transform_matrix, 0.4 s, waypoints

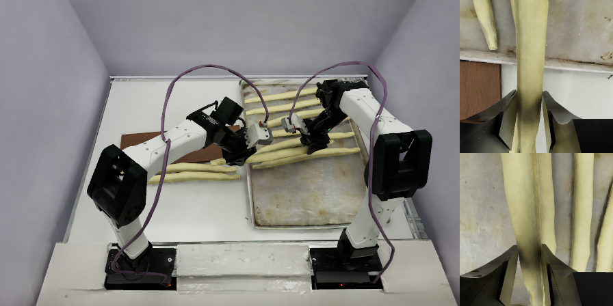R 334 -219 116, -13 45 -89, 98 17 -6, 28. L 294 -1 123, 8 -61 -79, -99 -16 3, 29. Camera -109 45 859, 50 -1 -87, -1 -100 1
right matrix: -0.124 0.984 -0.131 0.334 0.879 0.170 0.446 -0.219 0.461 -0.059 -0.885 0.116; gripper: 0.028
left matrix: 0.142 -0.987 0.078 0.294 -0.777 -0.160 -0.609 -0.001 0.613 0.026 -0.790 0.123; gripper: 0.029

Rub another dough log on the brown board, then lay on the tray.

right matrix: -0.198 0.973 -0.117 0.328 0.924 0.225 0.309 -0.309 0.327 -0.047 -0.944 0.106; gripper: 0.020
left matrix: 0.160 -0.982 0.098 0.288 -0.723 -0.184 -0.666 -0.090 0.673 0.035 -0.739 0.125; gripper: 0.021
